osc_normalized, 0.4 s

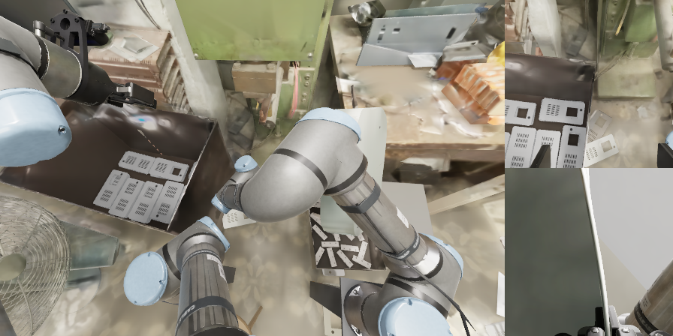R 329 -158 153, -11 -84 54, -66 47 59, 7. L 373 352 430, 49 0 -87, 0 -100 0, 88. Camera 64 -9 760, 44 15 -88, 15 -98 -9

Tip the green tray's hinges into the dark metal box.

[0.012, 0.022, -0.021, -0.024, 0.004, 0.002, 1.00, 0.000, 0.000, 0.000, 0.000, 0.000, 0.000, -1.00]
